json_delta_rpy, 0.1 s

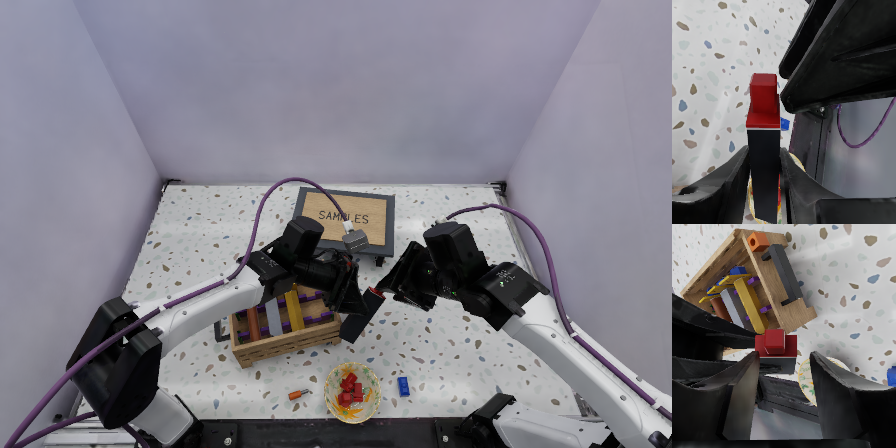R 236 -104 231, 55 40 -73, -20 -79 -58, 42. L 217 -53 194, -7 -91 -42, -80 -20 57, 20. Camera -110 21 871, 62 -2 -78, -2 -100 2

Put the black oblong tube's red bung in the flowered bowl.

{"right": {"position": {"x": 1.0, "y": 1.2, "z": -2.2}, "rotation": {"roll": -0.3, "pitch": 0.4, "yaw": 0.1}}, "left": {"grip": 0.00}}
